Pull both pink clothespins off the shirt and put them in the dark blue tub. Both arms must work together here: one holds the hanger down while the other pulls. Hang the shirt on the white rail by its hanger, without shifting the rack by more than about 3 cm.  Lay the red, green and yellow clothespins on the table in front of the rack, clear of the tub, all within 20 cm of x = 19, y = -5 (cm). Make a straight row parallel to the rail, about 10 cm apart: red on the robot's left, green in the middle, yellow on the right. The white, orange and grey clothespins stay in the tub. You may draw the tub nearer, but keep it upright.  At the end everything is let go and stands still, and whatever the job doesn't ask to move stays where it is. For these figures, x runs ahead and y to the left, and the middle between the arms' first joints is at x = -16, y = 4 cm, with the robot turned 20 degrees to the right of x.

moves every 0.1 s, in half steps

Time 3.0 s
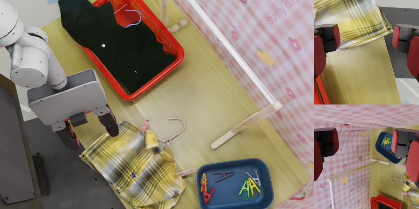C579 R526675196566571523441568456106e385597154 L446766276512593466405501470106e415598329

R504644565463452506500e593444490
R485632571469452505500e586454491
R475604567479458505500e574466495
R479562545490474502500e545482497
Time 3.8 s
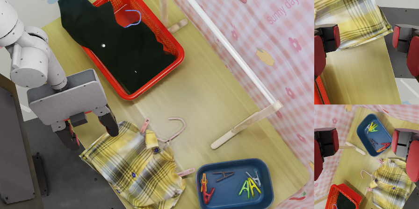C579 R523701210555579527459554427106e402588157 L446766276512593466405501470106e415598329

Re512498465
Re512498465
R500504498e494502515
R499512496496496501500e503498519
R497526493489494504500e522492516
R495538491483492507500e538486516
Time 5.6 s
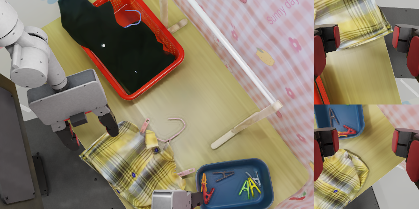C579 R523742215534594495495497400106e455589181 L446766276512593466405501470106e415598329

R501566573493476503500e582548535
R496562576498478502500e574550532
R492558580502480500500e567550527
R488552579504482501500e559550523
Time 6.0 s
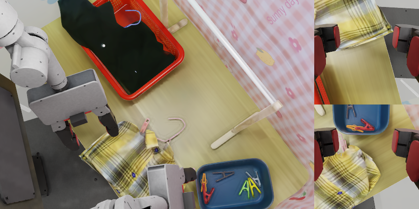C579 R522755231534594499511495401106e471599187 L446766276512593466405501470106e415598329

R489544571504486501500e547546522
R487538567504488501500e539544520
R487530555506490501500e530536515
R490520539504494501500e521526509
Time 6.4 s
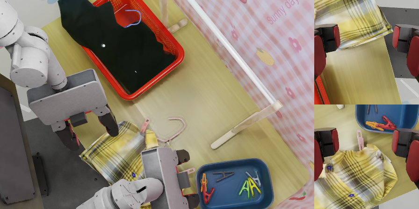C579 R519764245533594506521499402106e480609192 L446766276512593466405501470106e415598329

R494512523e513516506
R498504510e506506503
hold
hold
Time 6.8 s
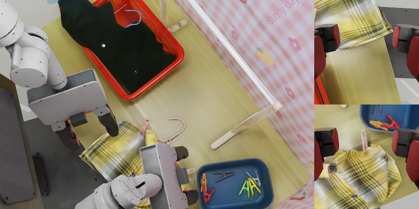C579 R519765248533594506521499402106e481611193 L446766276512593466405501470106e415598329

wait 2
R498512502502500498495
R498524502502500498495
R497528504500500498506e528534502
R497528504501502496500e536542500
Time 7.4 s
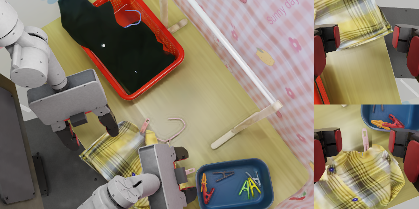C579 R519769249535593507520500402100e483614194 L446766276512593466405501470106e415598329

R498530502
R498528502
R496528501500500498500
R495520503e533544495
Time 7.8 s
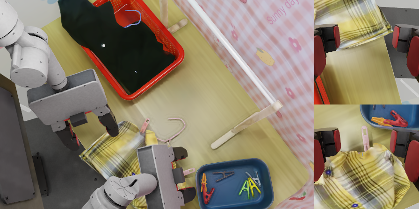C579 R518775249536593507519500402103e487620196 L446766276512593466405501470106e415598329

R499520504500500498494e542554488
R504526501500502498500
R502530500500502498513
R504528503e525550498
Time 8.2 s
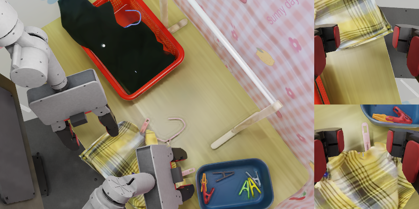C579 R518779249537592507519500402091e492627195 L446766276512593466405501470106e415598329

R506528503e532556489
R510528500500500500492
R508522501
R508520501e517540493
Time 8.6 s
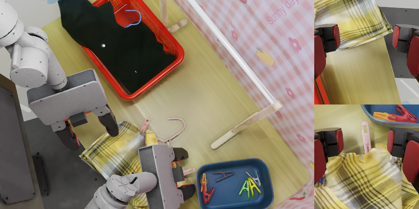C579 R520785249538592507519499402089e497636194 L446766276512593466405501470106e415598329

R508522501500500500487e520548489
R504516501
R500512500500502500485
R500510502500502500481e511530494
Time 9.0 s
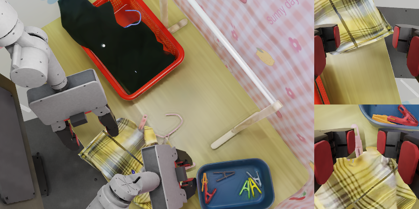C579 R522787250539592507519499402055e499642192 L446766276512593466405501470106e415598329

R496508499500502502496e514530486
R500504502500500500478
R500504498500502500494
R500502500500500500477
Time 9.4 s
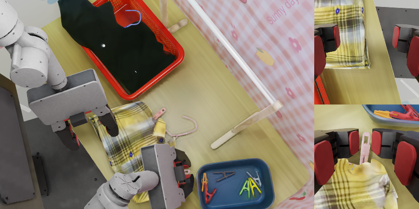C579 R521788250538592507518499402024e501645191 L446766276512593466405501470106e415598329

hold
hold
R500500498500500500509
R500500500500500500508
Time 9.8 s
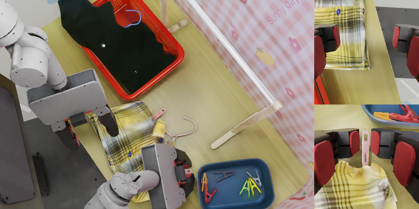C579 R522788250538592507518499402025e500645191 L446766276512593466405501470106e415598329

R498500500
hold
R502498500500500500510
R500498500500500500505
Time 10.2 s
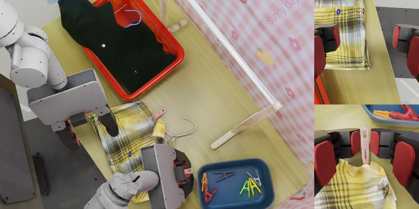C579 R521788250538592506519499402021e501645191 L446766276512593466405501470106e415598329

R500498500
Re503508496
R500500502502500500518e503508496
hold
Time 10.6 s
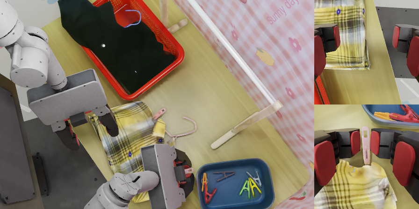C579 R521788250538592507519500402024e501646191 L446766276512593466405501470106e415598329

hold
hold
R502500500500500500510
R500500500500500500508
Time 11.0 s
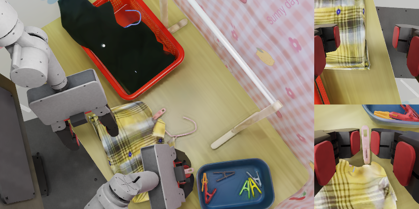C579 R521788250538592507519500402025e501646190 L446766276512593466405501470106e415598329

hold
hold
R500500500500500500508
R500500500500500500509
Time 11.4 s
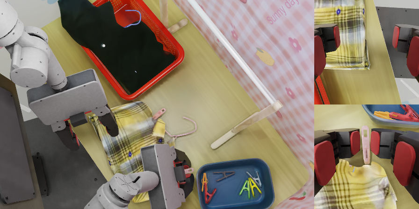C579 R521788250538592507519500402024e501646190 L446766276512593466405501470106e415598329

hold
hold
R500500500500500500510
hold
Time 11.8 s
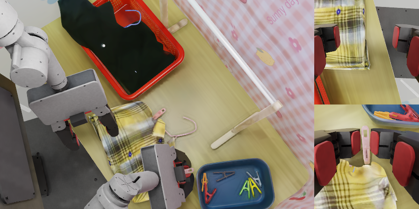C579 R521788250538592507519500402025e501646190 L446766276512593466405501470106e415598329

hold
hold
R500500500500500500506
R500500500500500500513
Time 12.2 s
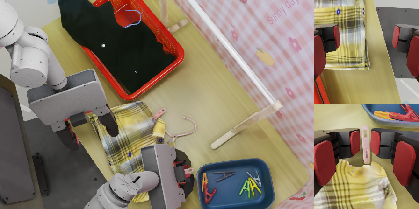C579 R521788250538592507519500402026e501646190 L446766276512593466405501470106e415598329

hold
hold
R500500500500500500507
R500500500500500500510
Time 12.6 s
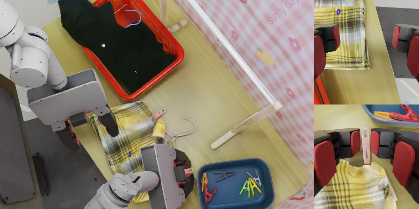C579 R521788250538592507519500402025e501646190 L446766276512593466405501470106e415598329

hold
hold
R500500500500500500508
R500500500500500500514
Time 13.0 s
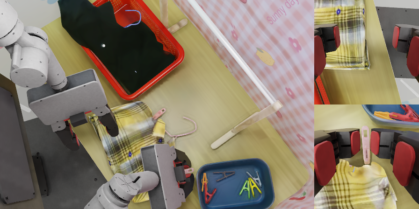C579 R521788250538592507519500402026e501646190 L446766276512593466405501470106e415598329

hold
hold
R500500500500500500506
R500500500500500500512
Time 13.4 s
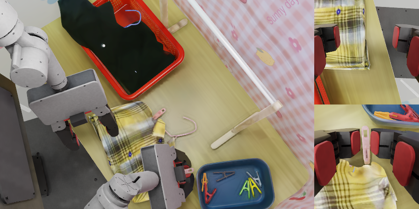C579 R521788250538592507519500402026e501646190 L446766276512593466405501470106e415598329

R500500500500500500481
R500500500500500500483
hold
hold
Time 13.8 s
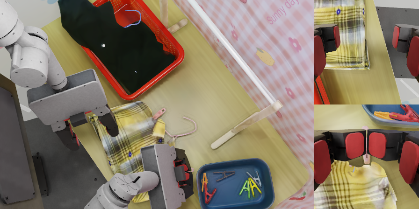C579 R521788250538592507519500402002e501646190 L446766276512593466405501470106e415598329

hold
hold
R500500500500500500496
hold
R496500497
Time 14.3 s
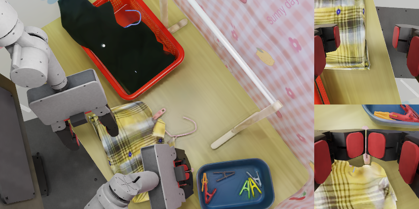C579 R521788250538592507519500402002e501646190 L446766276512593466405501470106e415598329

R491500494
R489500494500498500499e508518489
R489500494e510522485
R489500492
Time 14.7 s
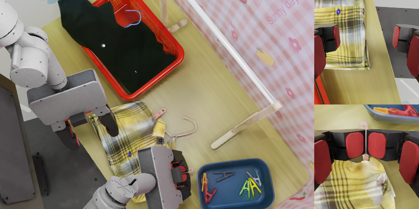C579 R519788249538592507520500402002e502648189 L446766276512593466405501470106e415598329

R489500494
R490500496500498500499
R493500495
R493500495e505514493
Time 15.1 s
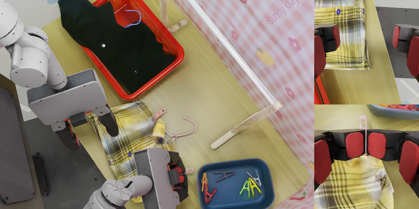C579 R517788248538592508520500402002e502648188 L446766276512593466405501470106e415598329

R492500497e505516493
R492500497
R494498497
R494500497
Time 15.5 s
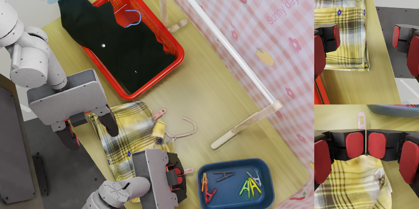C579 R515788247538592508521500402002e503650187 L446766276512593466405501470106e415598329

R494500497500498500499
R494500497
R494500497e503514494
R494500497e505514493
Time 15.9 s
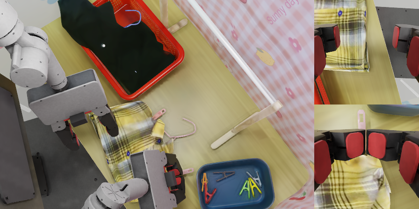C579 R514787246538592508521500402002e503651187 L446766276512593466405501470106e415598329

R494500497
R494500497
R494500497
R496500497500498500499
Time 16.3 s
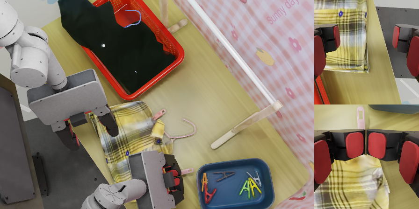C579 R513787246538592508521500402002e503652186 L446766276512593466405501470106e415598329

hold
hold
hold
hold
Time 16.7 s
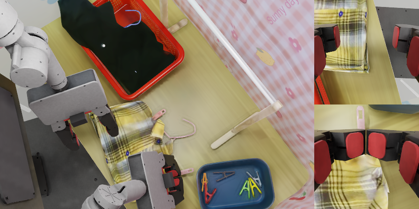C579 R513787245538592508522500402002e503652186 L446766276512593466405501470106e415598329

R500488500500500500509
R500476500
R500480500
R504482503499500504518
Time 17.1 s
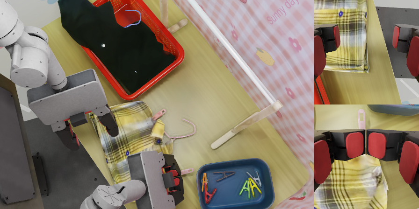C579 R513784245537593508522500403010e503649185 L446766276512593466405501470106e415598329

R506482503497500508518
R506480503497500508524
R505482505499500508534
R505482505499500508523
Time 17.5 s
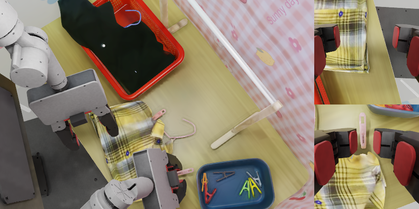C579 R514780246532595507523499403049e504645182 L446766276512593466405501470106e415598329

R508482503499500508522
R507482505498500510523
R506482503498502510521
R506482503499502508524
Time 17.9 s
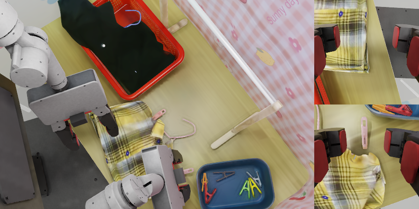C579 R515777247526596506523500403081e504643180 L446766276512593466405501470106e415598329

R505482505497500508517
R506486503497500508514
R502490502499500506507
R500496500
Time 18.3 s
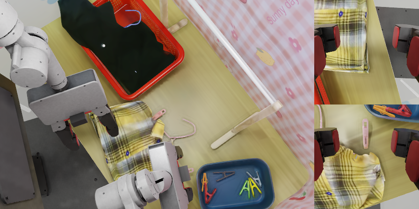C579 R516774248521598505523500403106e504642179 L446766276512593466405501470106e415598329

hold
hold
hold
R502512502499500504480
R504524503499500508480
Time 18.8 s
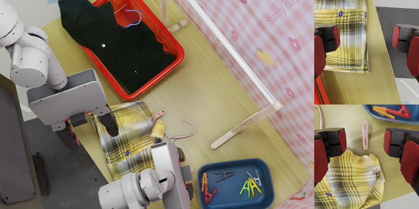C579 R517775248520598504523500403085e504643179 L446766276512593466405501470106e415598329

R504522503499500508500
R504522503496500510478
R506526503496500510479
R502524502499500508518
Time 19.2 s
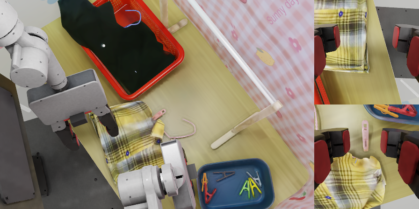C579 R518779249514599503522499403069e504648181 L446766276512593466405501470106e415598329

R500524500499498508481
R504526501499498508490
R504524501499500506523
R502524502499500504493
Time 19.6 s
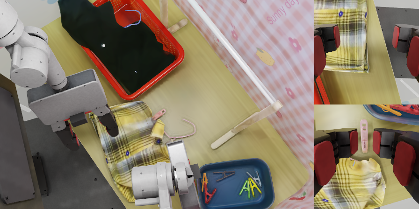C579 R519785249509600502523500403045e505652181 L446766276512593466405501470106e415598329

R502526502500500502508
R502522502500500500495
R504524501500500500496
R504528501
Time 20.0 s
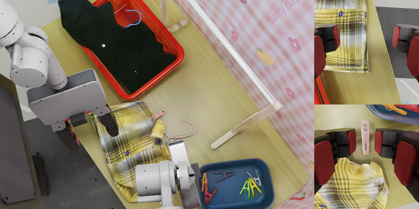C579 R519789249508600502523500403046e505655182 L446766276512593466405501470106e415598329

R502522500
R502518500500500500485
R502516500
R500512500500500500493
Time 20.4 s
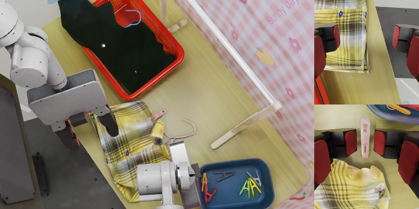C579 R520794249508600502523500403019e505658183 L446766276512593466405501470106e415598329

R500510500500500500483
R500506500500500500496
hold
R500498500
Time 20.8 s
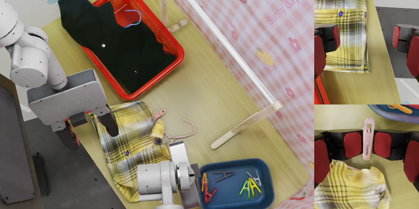C579 R520795249508600502523500403003e505659183 L446766276512593466405501470106e415598329

R500496500
R500486500
R498476500
R496472499
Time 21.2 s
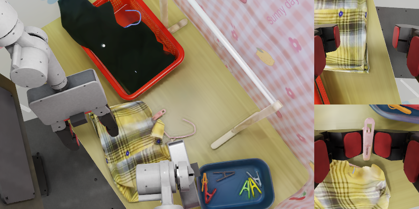C579 R519792250508600502523500403003e505657183 L446766276512593466405501470106e415598329

R496470499
R496470499
R498480500
R498480498
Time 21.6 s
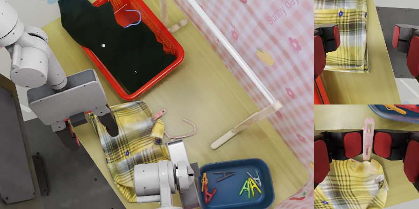C579 R518787249508600502523500403003e505654182 L446766276512593466405501470106e415598329

R498474498
R498472500
R496472499
R496472499
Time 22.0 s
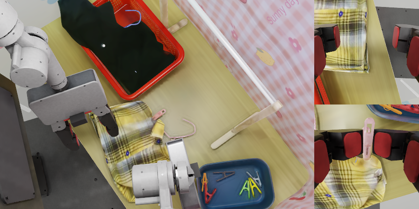C579 R518782249508600502523500403003e505651181 L446766276512593466405501470106e415598329

R496472499
R496470499e496472499
R498476498e496476499
R498476500
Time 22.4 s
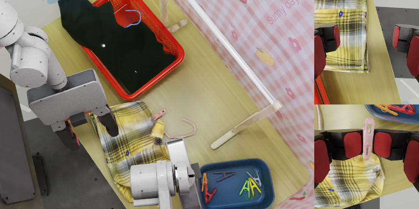C579 R518775249508600502523500403003e504646181 L446766276512593466405501470106e415598329

R496472499
R496472499
R498476500
R498486498
